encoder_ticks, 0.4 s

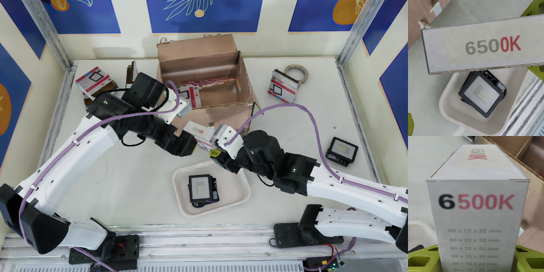R joints 55 57 38 -8 9 -9, 220 -44 211, 63 63 -45, 77 -61 21, 37. L joints -38 80 84 -65 21 2, 223 58 256, 13 -54 -83, -71 -64 30, 91. Camera -175 18 942, 51 -3 -86, -7 -100 -1
2672,2691,2475,1954,2146,1946,37,1620,2960,3004,1304,2281,2067,91

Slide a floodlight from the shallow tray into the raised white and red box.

2576,2744,2691,1659,2079,1774,26,1563,2910,2874,1440,2237,2136,93
